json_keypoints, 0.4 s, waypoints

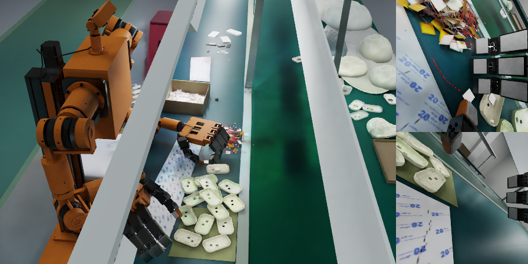R 330 -432 100, 79 -1 -61, 29 89 35, 114, tips -129 -30 147, -226 -162 111, -204 -195 108, -177 -221 95. L 416 58 10, 7 11 -99, 93 35 11, 23, tips -135 66 122, -124 96 120, -95 117 120, -72 142 110. Camera 548 -1558 1271, -9 82 -56, 99 11 0
{"right": {"points": [235.2, -430.5, 173.8, 310.7, -491.6, 76.6, 349.0, -372.1, 123.6], "thumb": [-129.1, -30.0, 147.2], "index": [-226.4, -162.3, 111.1], "middle": [-203.9, -195.0, 108.0], "ring": [-176.6, -221.2, 95.0]}, "left": {"points": [406.8, 43.8, 128.9, 435.8, 65.2, 12.4, 395.5, 49.9, 7.7], "thumb": [-135.2, 66.2, 121.9], "index": [-124.3, 96.3, 119.8], "middle": [-95.0, 117.3, 120.1], "ring": [-72.3, 142.5, 109.8]}}

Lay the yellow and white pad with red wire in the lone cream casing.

{"right": {"points": [235.2, -430.6, 173.9, 310.7, -491.6, 76.6, 349.1, -372.2, 123.7], "thumb": [-129.0, -29.8, 147.3], "index": [-226.3, -162.3, 111.1], "middle": [-203.8, -195.0, 108.1], "ring": [-176.4, -221.1, 95.1]}, "left": {"points": [404.9, 49.8, 135.2, 440.7, 74.2, 19.5, 385.3, 54.5, 13.3], "thumb": [-135.2, 62.5, 125.5], "index": [-134.5, 106.4, 123.8], "middle": [-109.5, 132.7, 125.6], "ring": [-85.9, 157.8, 114.8]}}
